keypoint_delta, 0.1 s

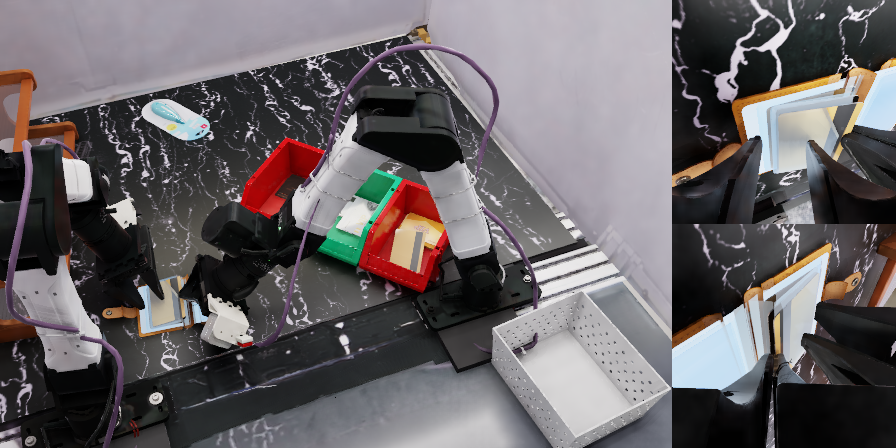R -239 937 703, -72 67 -19, -65 -74 -17, 2. L -303 940 711, 34 94 6, 91 -34 25, 31. Camera 964, 0 74 68, 100 0 0

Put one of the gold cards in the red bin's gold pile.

R516497503499498498504505499 L501515505493502502501498504
